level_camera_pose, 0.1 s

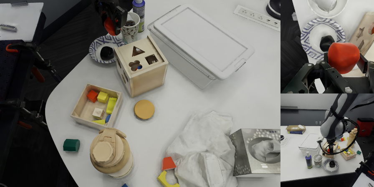R -101 443 486, -4 100 -4, 75 0 -66, 59. Camera 612, 0 89 46, 100 0 0
R475611372496600496575500434059

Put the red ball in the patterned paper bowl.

R472620378497600498580501440019
